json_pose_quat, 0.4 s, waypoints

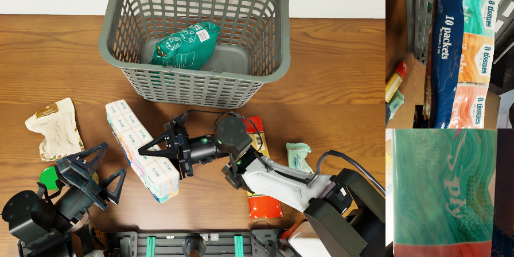R 183 104 220, -23 97 -1, -37 -9 -92, 70. L 188 184 203, 81 -55 -21, 37 20 91, 99. Camera 61 29 788, 33 -4 -94, -2 -100 3
{"right": {"position": [0.183, 0.104, 0.220], "rotation": [0.671, -0.707, 0.057, 0.216], "gripper": 0.070}, "left": {"position": [0.188, 0.184, 0.203], "rotation": [0.602, 0.607, 0.486, 0.182], "gripper": 0.099}}

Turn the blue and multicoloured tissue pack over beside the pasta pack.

{"right": {"position": [0.178, 0.071, 0.190], "rotation": [0.548, -0.827, 0.035, 0.123], "gripper": 0.030}, "left": {"position": [0.223, 0.264, 0.184], "rotation": [0.417, 0.784, 0.433, 0.156], "gripper": 0.100}}
